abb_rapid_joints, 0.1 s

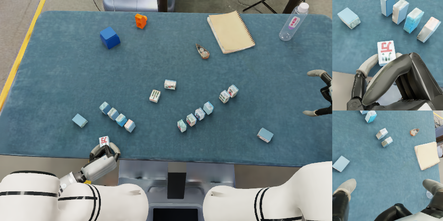R joints 6 -58 1 -98 -90 89 4, 324 -396 220, 45 44 -77, 87 -3 49, 100, tips 3 71 143, -1 162 136, -16 84 83, -30 82 71, -46 85 63. L joints 3 -93 0 -58 146 79 84, 208 254 31, 70 9 -71, 13 -99 0, 31, tips 19 90 125, 37 121 141, 35 81 84, 45 81 68, 59 83 57. Camera -4 7 856, 39 3 -92, 2 -100 -3
T_ROB_R: MoveAbsJ [5.5,-58.3,0.9,-97.7,-89.6,89.4,4.5], vmax, fine, tool0;
T_ROB_R: g_MoveTo 100.0;
T_ROB_R: Set_thumb [2.8,70.9,142.9];
T_ROB_R: Set_index [-1.3,161.6,136.4];
T_ROB_R: Set_middle [-16.4,83.7,83.3];
T_ROB_R: Set_ring [-29.7,82.2,71.5];
T_ROB_R: Set_little [-46.0,85.3,63.1];
T_ROB_L: MoveAbsJ [2.7,-92.8,-0.2,-57.8,145.8,79.1,84.4], vmax, fine, tool0;
T_ROB_L: g_MoveTo 30.6;
T_ROB_L: Set_thumb [19.0,89.8,124.5];
T_ROB_L: Set_index [37.5,121.1,141.3];
T_ROB_L: Set_middle [35.5,80.9,84.2];
T_ROB_L: Set_ring [44.9,80.7,67.6];
T_ROB_L: Set_little [59.1,82.6,56.7];

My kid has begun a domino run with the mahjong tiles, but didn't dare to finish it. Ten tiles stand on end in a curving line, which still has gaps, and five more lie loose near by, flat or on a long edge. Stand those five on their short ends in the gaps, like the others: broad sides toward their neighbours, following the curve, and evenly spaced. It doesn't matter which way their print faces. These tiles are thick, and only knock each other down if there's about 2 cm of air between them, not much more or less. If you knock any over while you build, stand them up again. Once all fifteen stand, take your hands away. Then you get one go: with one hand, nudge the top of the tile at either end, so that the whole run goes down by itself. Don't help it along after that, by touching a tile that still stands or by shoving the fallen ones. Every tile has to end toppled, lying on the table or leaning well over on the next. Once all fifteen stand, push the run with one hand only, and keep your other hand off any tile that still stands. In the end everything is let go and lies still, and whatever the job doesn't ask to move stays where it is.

T_ROB_L: MoveAbsJ [2.7,-84.2,-0.3,-71.4,144.8,74.9,85.6], vmax, fine, tool0;
T_ROB_L: g_MoveTo 14.8;
T_ROB_L: Set_thumb [19.1,89.7,124.7];
T_ROB_L: Set_index [37.5,121.2,141.4];
